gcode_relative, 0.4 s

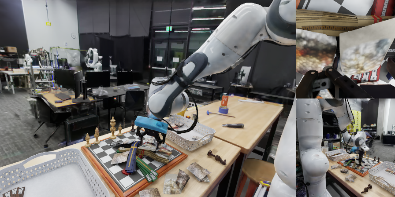R 498 51 44, 8 5 -100, 86 50 9, 75. Camera 58 498 443, 70 -67 -24, -68 -73 6

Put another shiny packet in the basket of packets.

G91 G1 X0.4 Y0.1 Z-0.3 A0.0 B0.0 C0.0 S74.8
